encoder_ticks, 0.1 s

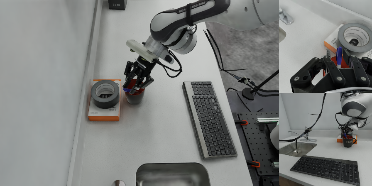R joints -29 21 5 -109 63 135 72, 680 -167 115, 56 48 -67, 63 -77 -2, 34. Camera 665 405 865, -3 -59 -81, -100 5 0
1722,2290,2109,804,2768,3579,2864,34

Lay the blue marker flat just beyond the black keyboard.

1725,2306,2113,817,2782,3600,2853,0
